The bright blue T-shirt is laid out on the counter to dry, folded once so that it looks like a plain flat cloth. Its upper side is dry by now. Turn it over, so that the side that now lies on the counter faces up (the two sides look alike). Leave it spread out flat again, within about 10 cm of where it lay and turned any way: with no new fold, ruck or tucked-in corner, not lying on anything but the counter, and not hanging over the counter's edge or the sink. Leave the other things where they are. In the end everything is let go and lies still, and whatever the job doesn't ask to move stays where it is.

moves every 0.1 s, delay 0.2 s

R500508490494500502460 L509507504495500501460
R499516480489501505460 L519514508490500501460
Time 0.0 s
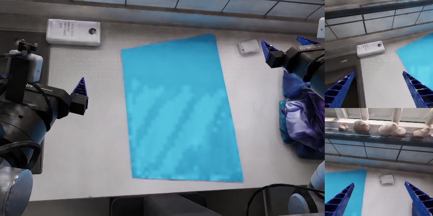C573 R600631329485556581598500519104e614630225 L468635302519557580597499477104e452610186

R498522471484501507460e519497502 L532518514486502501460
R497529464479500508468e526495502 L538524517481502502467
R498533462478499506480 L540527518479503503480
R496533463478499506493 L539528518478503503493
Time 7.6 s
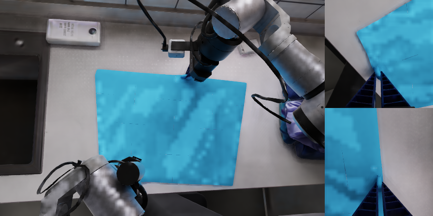C573 R550680318479596485508517598010e597596276 L511680242518598505534490594011e446610199

R496499501 L501499498
R496499501
R496499501
R497499501
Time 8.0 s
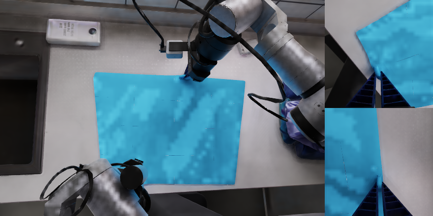C573 R549680318479596484506518598010e595595276 L512679241518598504532490594011e447611198

R497499500
R498499500
hold
hold
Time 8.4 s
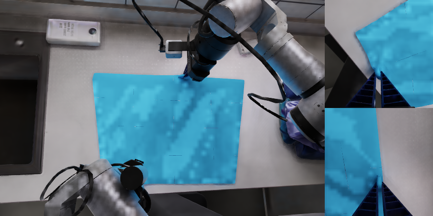C573 R548679318478596484505517598010e595595276 L512679241518598504532490594011e447611198

hold
R500499500500500500529 L500499500500500500528
R500498500500500500529 L500498500500500500528
R504494500499504498521 L498495504501502500520
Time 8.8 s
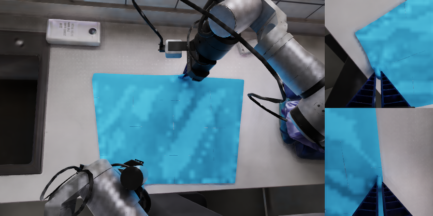C573 R548679318478596484505517598013e595595276 L513679241518598504533490594015e447611198

R507490500498508498505 L497490507501505500500
R514487501497513497500 L491487520501510500500
R520487500495517496500 L487486531502515499500
R528490500494520495500e522495505 L479489545503517499500
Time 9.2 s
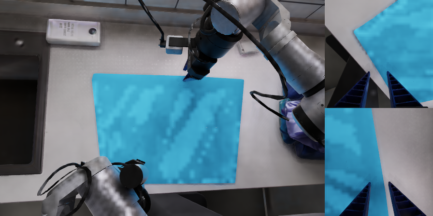C573 R549676318477596484515519597038e597594277 L513676242520598502540490591037e446610202

R533492500494523495500e526496504 L477491552502518499500
R537495502494523494500 L474494558502517500500
R534497500494522495500 L475496558502516500500
R535498500494522495500 L475498557502515499500
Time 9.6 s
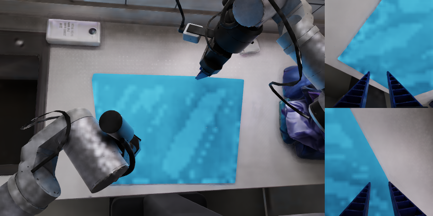C573 R559672318478596483546526585038e606593278 L506672258523597497564487576037e441606218

R536500499494522496500 L475499556502516499500e502487542
R536501500494522496500 L475500555501516499500e506487543
R536502499494521495500 L476501554501516499500
R535504499493522495500 L477502554501516499500
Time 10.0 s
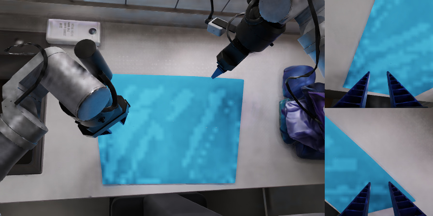C573 R573671318477596483573529562038e614594277 L498671280524597492582484555037e442602236

R535505499493523495500 L477503553501516499500
R535507499493524495500e517496498 L478505551500516499500
R534508499493524495500e516495498 L478506549500517499500
R529509500495520495500 L483506537500514499500
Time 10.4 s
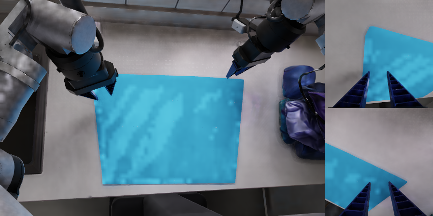C573 R586672318476595481591529531038e621594275 L489672301524596487594481529038e451598253

R520508499496516496500 L488506526500510500500
R512508498496511497500 L493506514500506500500
R508506499497507498500 L496504507500503500500
R503503499499503499500 L497503503
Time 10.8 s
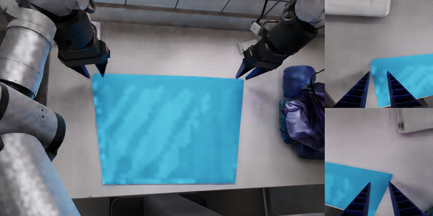C573 R595675318476595481597525502038e625593274 L484675315522596482597479508038e464593268

R502501499 L499500502
R503501499
R504500500
R504500499
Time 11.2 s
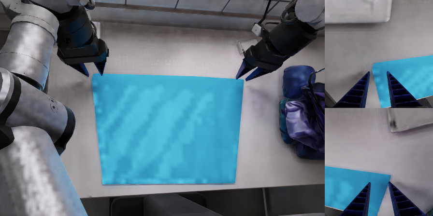C573 R595676318475595481597525498038e624594274 L483676316522596481598479506038e467592270

R503500499
R504500499
R503501499
R502501500
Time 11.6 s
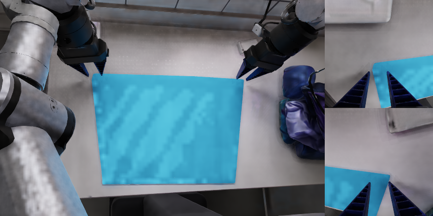C573 R596676318476595481597524498038e624594274 L483676316522596481598479506038e467592270

hold
hold
hold
hold
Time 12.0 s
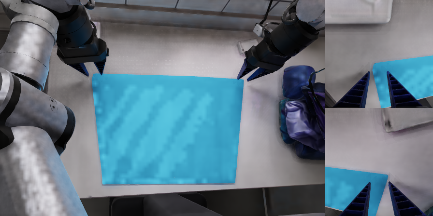C573 R596677317476595481597524498038e624594274 L483676316522596482598479506038e467592270

R500501499 L500502499
R502503498 L499503499
R504504498 L499504498
R505504499 L499505498
R505504499 L499505498
R505504498 L499505498
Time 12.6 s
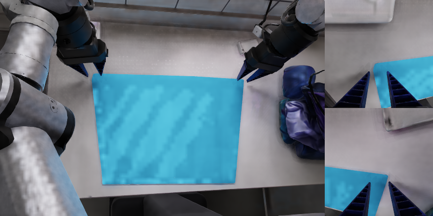C573 R597677317476595481597524498038e625594274 L482677316522596482598479506038e467593270

R504503498 L500504498
R502503500 L500504498
R502504500 L500506499
R501505500 L501507499
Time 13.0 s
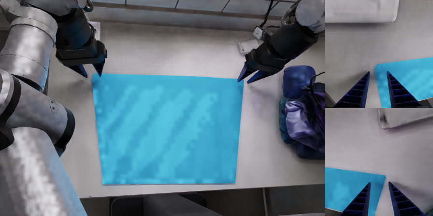C573 R598679316476595481597524498038e625595274 L482678316522596482598479506038e467593270

R500506500 L501506499
R500506500 L501505500
R500500500 L500500500
hold
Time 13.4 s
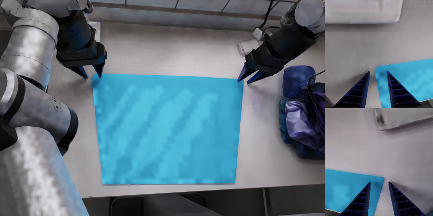C573 R598680316476595480597524498038e624595274 L482680316522596482598479506038e468593270

R501500500
hold
R502500500500500500462 L500501499500500500463
R502500500500500500462 L500501500500500500463
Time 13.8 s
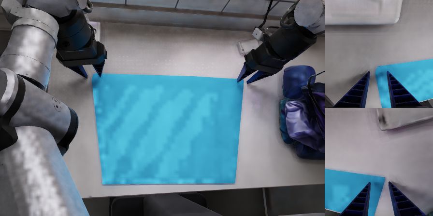C573 R598680316476595481597524498038e624595274 L482680316522596482598479506038e468593270

R501500500499500500477 L500501500500500500477
R501500500499500500491 L500501500500500500490
R501500500500500500491 L500500500500500500490
R500500499500500500491 L500500500500500500490
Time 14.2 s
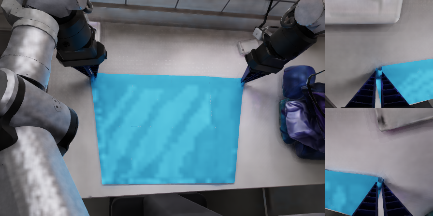C573 R598680316476595480597524498011e624594274 L482680316522596482598479506011e468593270

hold
hold
hold
hold
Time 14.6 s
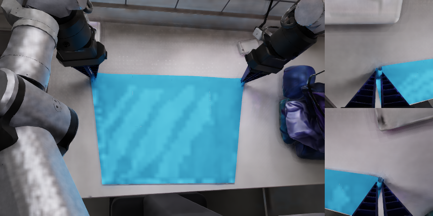C573 R598680316476595480597524498010e624594274 L482680316522596482598479506011e468593270

hold
hold
hold
R501495502503500500491 L500496502503500500490
R502491504506501500491 L501491503506501500490
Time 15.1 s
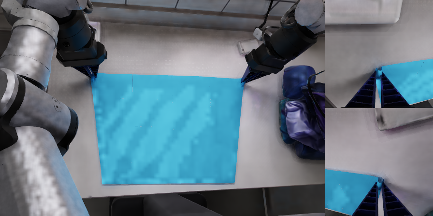C573 R598680316476595480597524498010e625595273 L482680316522596482598479506011e467593270

R503485508510501500491 L502484506510502500490
R503481510514501500491 L502480508513502500490
R503473513518500501491 L502473510517501500490
R503469514520499501491 L502468512519501501490
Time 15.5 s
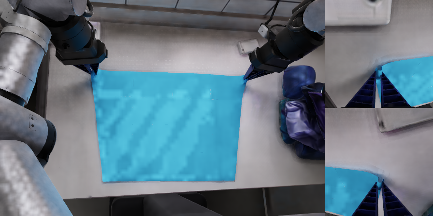C573 R599675318476597490597524499010e634595269 L482675318522597492598478504011e459594264

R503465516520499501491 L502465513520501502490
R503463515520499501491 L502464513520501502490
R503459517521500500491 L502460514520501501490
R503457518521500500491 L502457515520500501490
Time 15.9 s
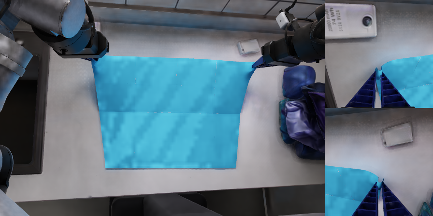C573 R600662324475595518597524506010e647594260 L484662323521596519598479498011e446593253

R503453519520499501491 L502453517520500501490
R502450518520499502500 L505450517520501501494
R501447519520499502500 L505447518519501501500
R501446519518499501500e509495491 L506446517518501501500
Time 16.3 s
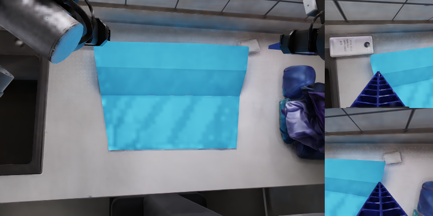C573 R602643332476586545597521513000e656590253 L484644330520586547598481492000e438588245

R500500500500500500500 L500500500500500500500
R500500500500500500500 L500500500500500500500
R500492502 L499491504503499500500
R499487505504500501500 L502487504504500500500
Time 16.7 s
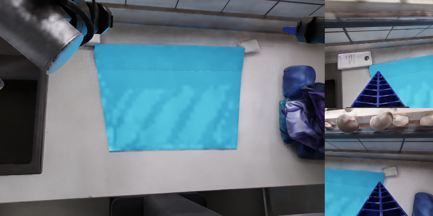C573 R603632337476579557597518516000e659588250 L485632334520579558598483489000e436585243

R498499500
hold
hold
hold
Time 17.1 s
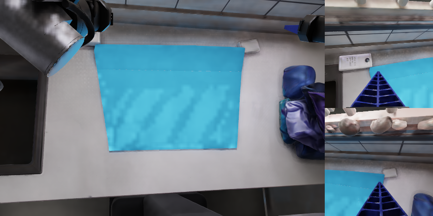C573 R603630337476577559597518517000e659588250 L485630335520577561598483489000e435585242

hold
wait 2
R498511494498500500538 L501512494498500500538
R495523488496500500538 L501523487496500499538
R492538480493499500527 L503537479494501499527
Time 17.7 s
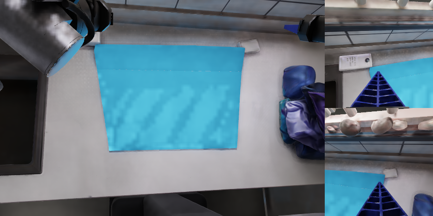C573 R603630337475577559597518516006e659588250 L485630335519577561598484490006e435586242

R490545477492499500508 L504545476492501499508
R491549477491499500500 L505549475491500498500
R491550477491499501500 L503548477491500498500
R493550479489499500500 L502550478489500498500
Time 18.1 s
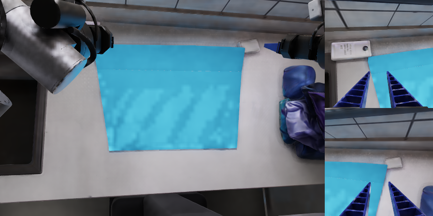C573 R600645330475582551597520515038e657594247 L486645327521582553598482491037e435590238

R493551480488499500500e484522499 L502550480488500498500
R495542487489499500500e484519501 L502543485489500498500e512519502
R498536490490499500500 L501535490490500498500e513517505
R499525495492500501500 L500525495492499499500
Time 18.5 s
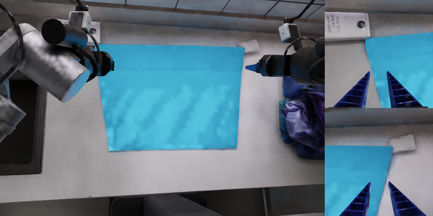C573 R596665322473589538596523514038e653601246 L487665318523589540597478493037e438596237

R498519497493500501500 L500518498494499499500
R499509500497500500500 L501509500497500499500
R499503500 L500503500
hold
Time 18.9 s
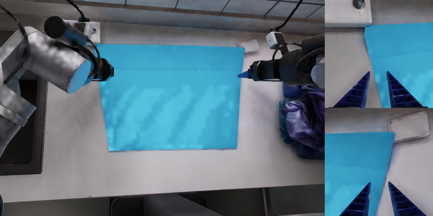C573 R596675320472592528596526512038e649604248 L487675316524592530597476496037e442601239

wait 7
R500506500 L500506500
R499512500 L501512500
R499511499 L500511500
R500508499 L499508499
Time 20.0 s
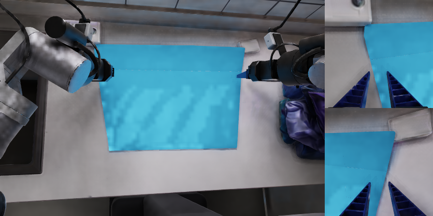C573 R596677320472592528596526511038e648605249 L487677316524592530597476496037e443601239

R500504500500499500463 L499504500500500500463
R500502499500499500463 L499502500500500500463
R500500499500500500477 L499501500500500500477
R498500499500500501489 L502500500500500500490
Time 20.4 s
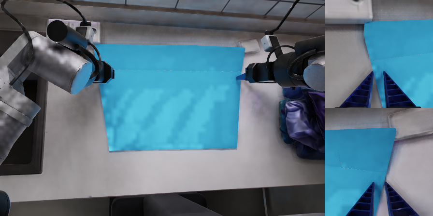C573 R596680320473592528596525512018e647606248 L487679316524592530597476496017e444603239

R498500499500500501490 L502500500500500500490
R498500499500500501490 L503500500500500499490
R498500499 L503500500
R498499499 L502500500
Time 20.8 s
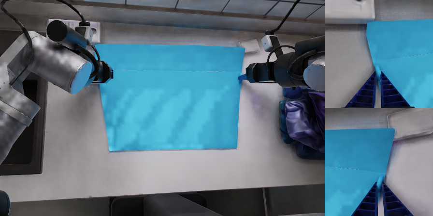C573 R596680320473592528596525512012e647606248 L486680316523593530597477496011e444602239

R498499499 L502499500
R498500499 L502499500
L502500500
L502500500
L502500500
L502500500
R500498491 L502498491
R501497482 L501497483
R501498469 L502498472
R502499461 L503498465501501500490
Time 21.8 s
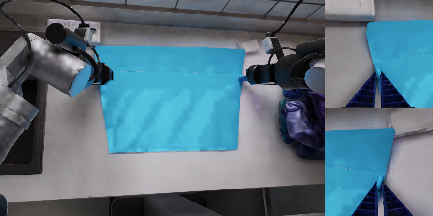C573 R596679317472592528596526511011e649606246 L487679313524593529597476497011e442602237

R502500457500500500490 L503499460
R501499457 L502499460500502500490
R501499466500500500490 L502500468
R501499475e505502479 L502500477
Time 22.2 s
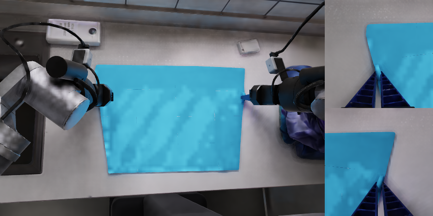C573 R597679301472592528596526511011e655605235 L487679299524592530597476495011e437600227

R500498489501500500528e501503488 L501498489501500500528
R499498497500500500528 L500497497500500500528
R501493506495501499520 L498493505495500500521
R503489511490501499500 L495489510490500501505e504501527
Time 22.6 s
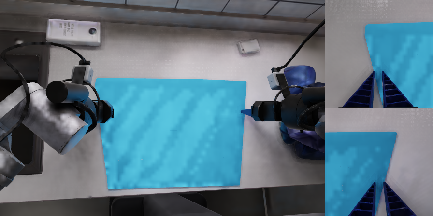C573 R596679292472592528596526511026e657605229 L488679291525592529597475494025e435598222

R506489532486500499500 L491489530486500501500
R508492547482500498500 L491491545482499500500
R509495556482502497500 L488495553481499501500
R509501554481502498500 L488501551480499500500
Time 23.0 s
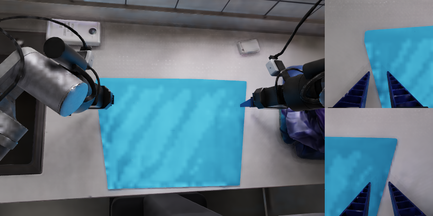C573 R597675299471595509596528506038e652603243 L488675297526596511597474498038e440598235

R508504537483502498500 L490504535482498500500
R507505522483502498500e437473551 L492505522483497501500e557481558
R504503510490502498500e460481529 L495502510490497501500
R504501503496502498500e484491511 L495499502496498501500
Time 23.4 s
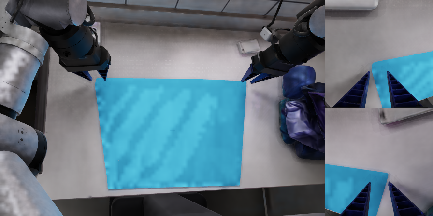C573 R599676316473595486596528500038e634598268 L486676313526596486596474503038e458596262

R504500500 L495500499
R503500500 L497500499
R503500500 L497500500
R503500500 L497500500
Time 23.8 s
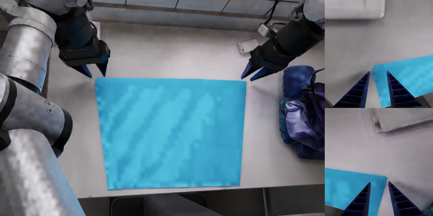C573 R599676318473594481596527497038e625594274 L485676315526595481596474506038e466593269

R502500500 L498500500
hold
hold
hold
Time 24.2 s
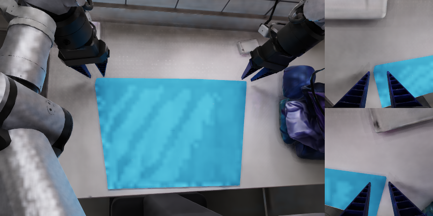C573 R600677318474595481596526497038e625594274 L485676315526595481597475507038e466593269

R503503496 L499504495
R504507491 L499507490
R503509492 L499509492
R500508498 L500507498
R499505500500500501463 L501504500501500500462
R498503500500500500463 L500503500500499500462
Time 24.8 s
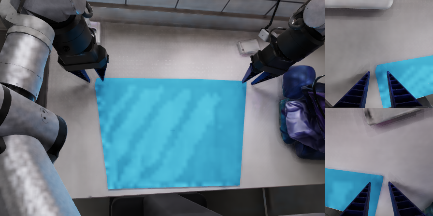C573 R601679315474595481597526497038e628596272 L484679312526595481597475506038e464595267

R498501501500500500478 L499501500500500500477
R499501500500500500491 L498500500500500501490
R500501500500500500491 L498500500500500501490
R500501500500500500491 L498500500500499500490
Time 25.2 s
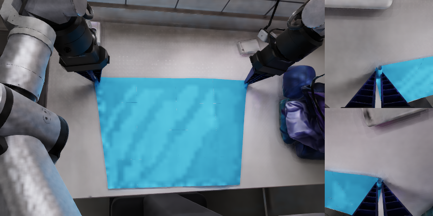C573 R601680315474594481596526497010e627596272 L485680312526595481597475507011e464595267

hold
hold
hold
hold
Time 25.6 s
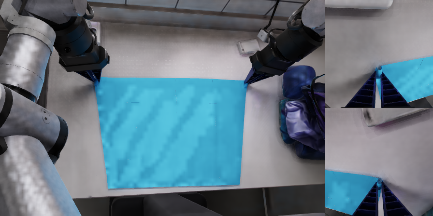C573 R601680315474594481596526497010e627596272 L484679312526595481597475507011e464595267

hold
hold
hold
hold
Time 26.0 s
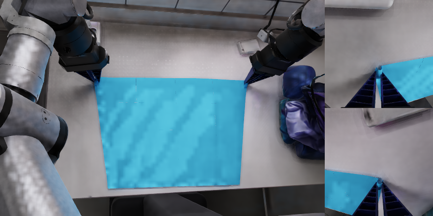C573 R601680315474594481596526497010e627596272 L484679312526595481597475507011e464595267

hold
hold
hold
hold
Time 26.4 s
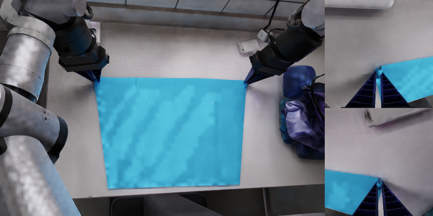C573 R601680315473594481596526497010e627596272 L484679312526595481597475507011e464595267

hold
hold
hold
R500495502503500500491 L501496502503500500490
R500490504506500501491 L501491504506500501490
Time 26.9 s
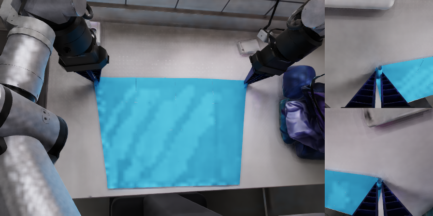C573 R601680315473594481596526497010e627596272 L484679312526595481597475507011e463595266

R501484507510499501491 L503483507511501501490
R501479509513499501491 L504479510514501500490
R501472512517499501491 L503473512517502500490
R501468514520500501491 L504468514520502501490
